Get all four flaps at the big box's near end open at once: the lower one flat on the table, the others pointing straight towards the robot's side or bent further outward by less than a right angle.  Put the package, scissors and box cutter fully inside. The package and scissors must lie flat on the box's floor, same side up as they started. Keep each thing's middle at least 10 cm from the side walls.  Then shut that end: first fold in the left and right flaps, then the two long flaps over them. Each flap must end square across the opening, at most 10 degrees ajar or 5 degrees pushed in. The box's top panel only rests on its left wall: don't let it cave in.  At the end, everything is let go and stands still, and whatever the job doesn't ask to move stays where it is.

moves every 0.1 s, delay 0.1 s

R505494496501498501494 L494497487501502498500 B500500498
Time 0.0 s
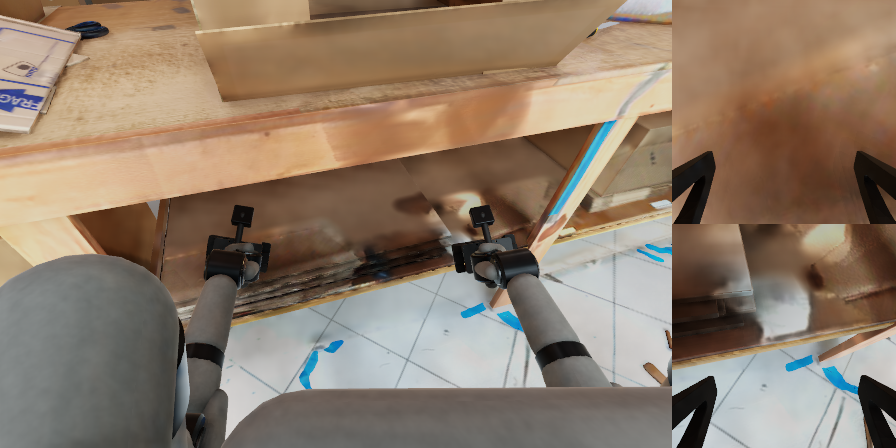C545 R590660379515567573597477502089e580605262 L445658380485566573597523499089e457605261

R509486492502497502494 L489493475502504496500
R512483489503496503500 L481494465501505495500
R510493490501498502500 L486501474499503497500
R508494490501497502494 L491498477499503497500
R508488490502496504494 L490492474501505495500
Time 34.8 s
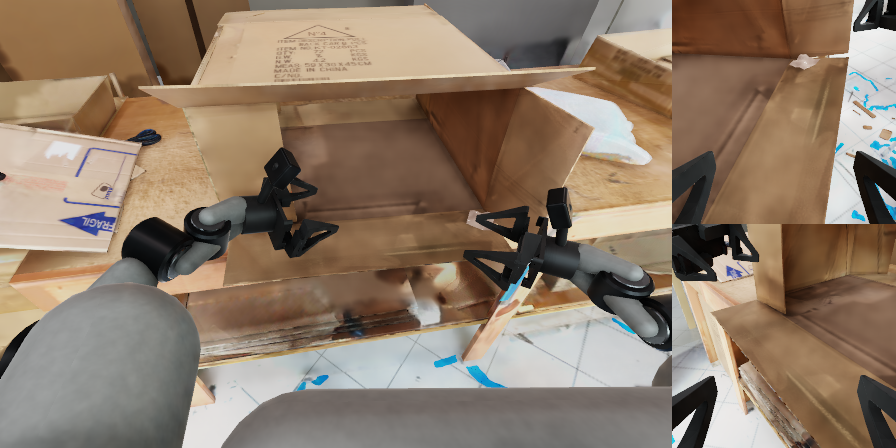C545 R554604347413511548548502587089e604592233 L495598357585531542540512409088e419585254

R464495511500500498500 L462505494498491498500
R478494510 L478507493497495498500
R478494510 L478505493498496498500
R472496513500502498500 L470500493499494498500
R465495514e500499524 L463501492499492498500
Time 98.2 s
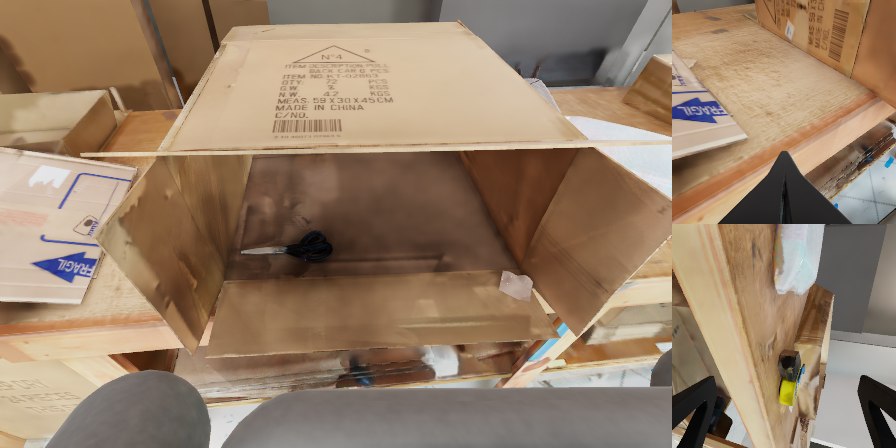C546 R691603307511530595503405530089e614577236 L377611303549526584587499450000e433593217

B512485500
B512485501
B512485501
B512485501
B512484501
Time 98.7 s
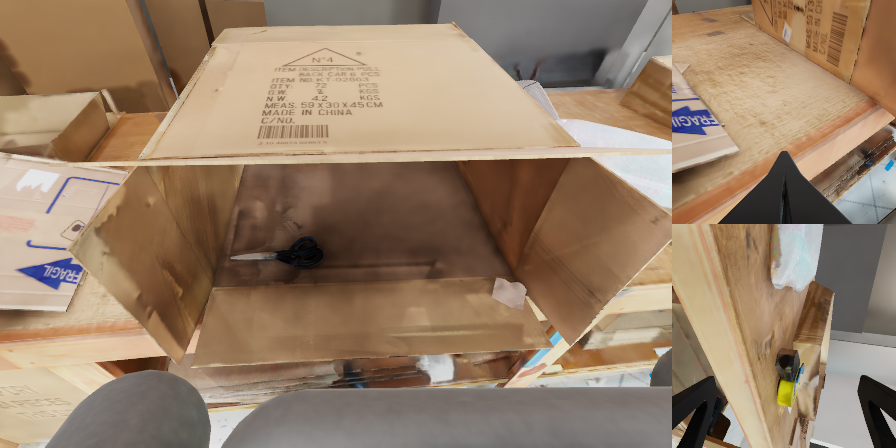C546 R692601306511530595503405530089e614575236 L378609304549526583586499450000e433592217

B511484501
B511484500
B511484500
B512485500
B512485501
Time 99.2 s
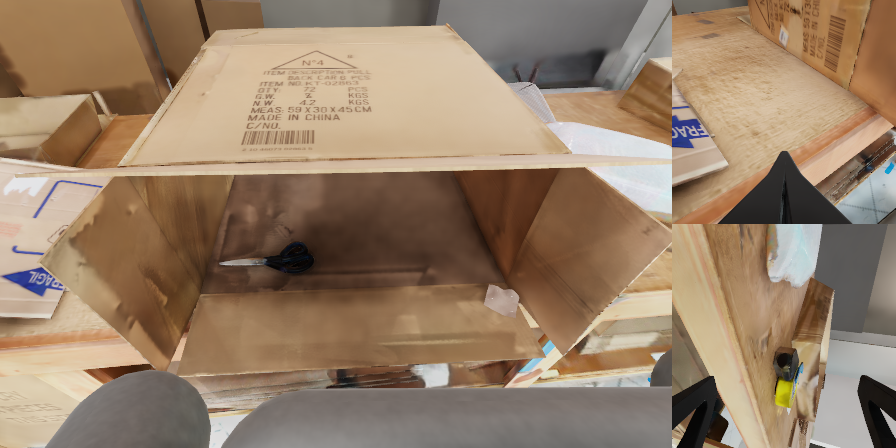C545 R694600303512530595504405530089e616574234 L380609304550526583586499449000e435591217

B512485501
B512485500
B512485500
B512484501
B512484501
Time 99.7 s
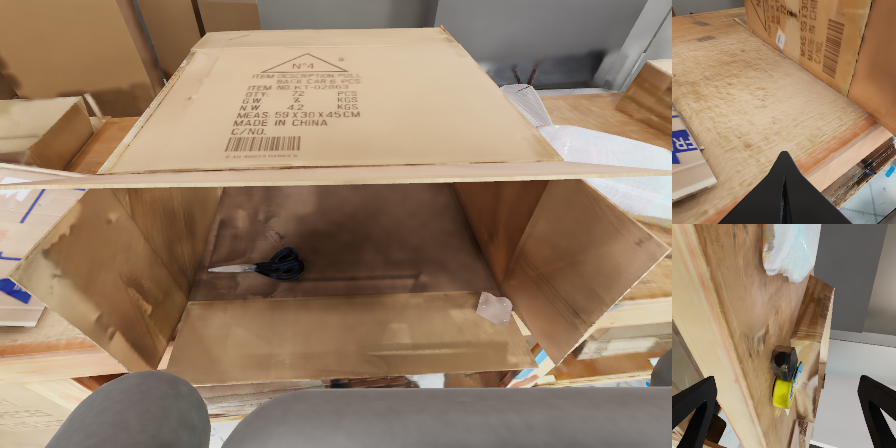C546 R695601306512530595504405530089e617575236 L381610306550526583586499449000e436592219

B512484501
B511484500
B511485500
B511485501
B512485500
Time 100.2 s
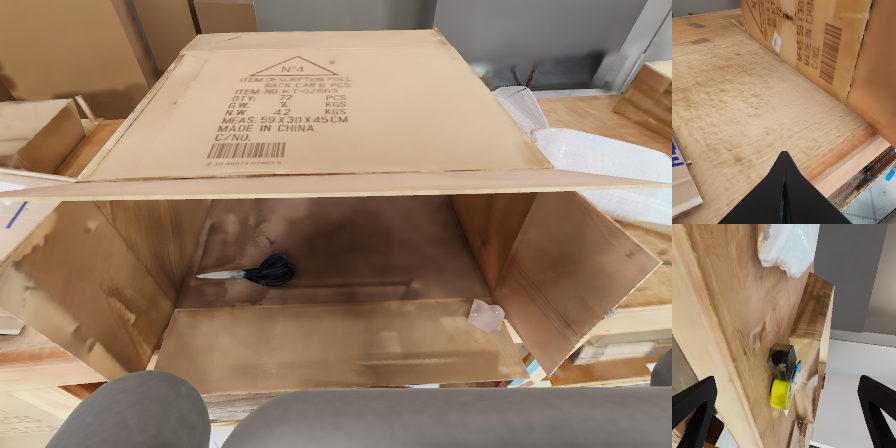C545 R693600306511530595503405530089e616574236 L379608303549526584587499450000e435591216

B512485500
B512484501
B512484501
B512484501
B512485501
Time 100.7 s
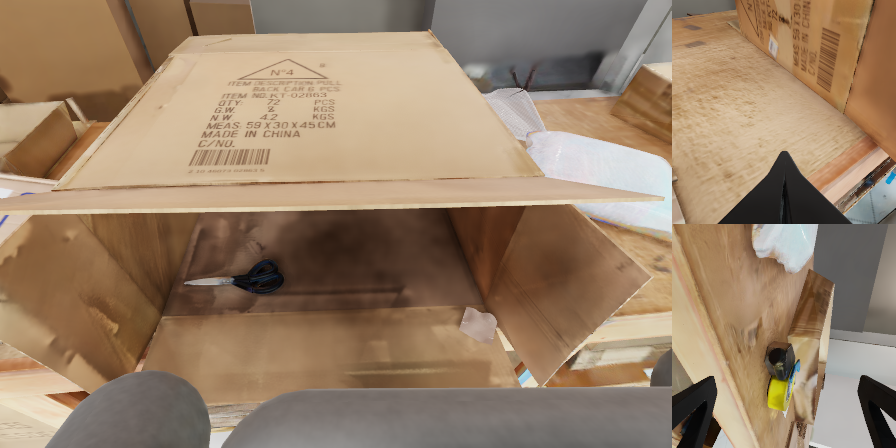C546 R693599306511530595503405530089e616573236 L379608303549526583586499450000e435590217

B509489500
B506493500
hold
hold
hold
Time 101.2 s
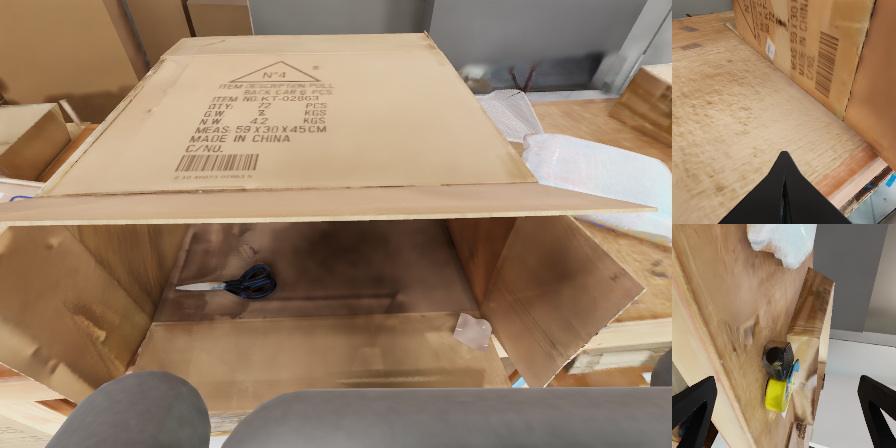C546 R693602306511530595503405530089e615578235 L379610301548526584587499451000e435593215

hold
R489501511
R479503521501501499500
R477504521
R479509517501502501500
R478506520502502500500
R478503521
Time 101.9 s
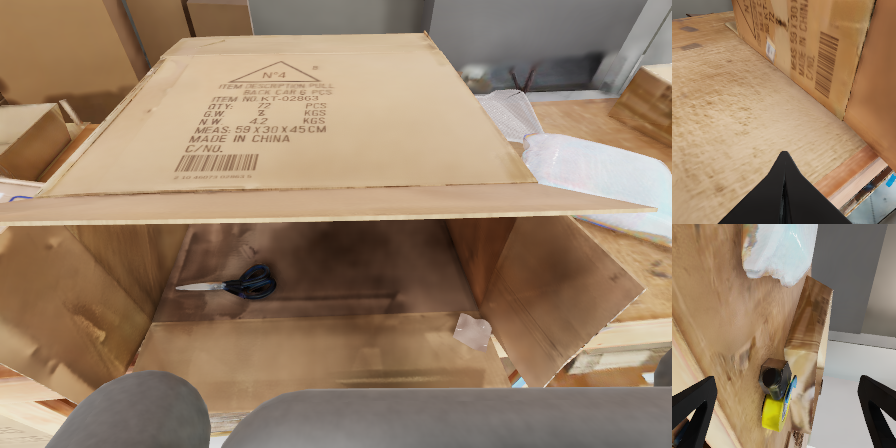C546 R683604317511528595502404528089e609586231 L379610301548526584587499451000e435593215

R479506520500502500500
R478508522500503500500
R477508522
R479509521499502500500
R478507522499504499500
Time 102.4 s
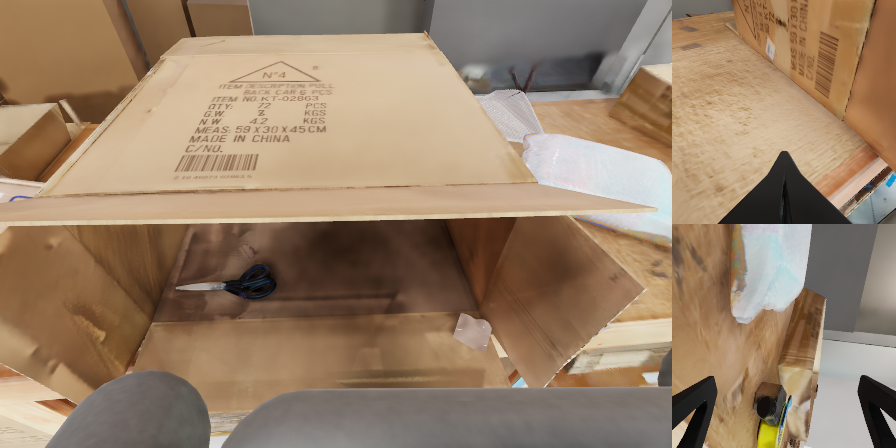C546 R672606329515525596502403525089e600595230 L379610301548526584587499451000e435593215

R477506521
R479508520499503501500
R480508521498505501500
R478506521498503500500e488508500
R479505520499504500500e489507501
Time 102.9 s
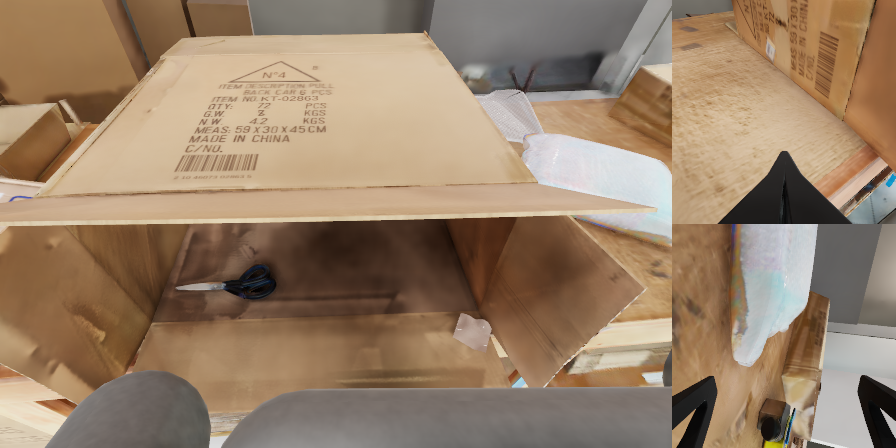C546 R659609340519525595505403525089e592601231 L379610301548526584587499451000e435593215

R479506521498505500500
R478507518498503501500
R482507517498504501500
R483503519499505500500
R479503521499504500500
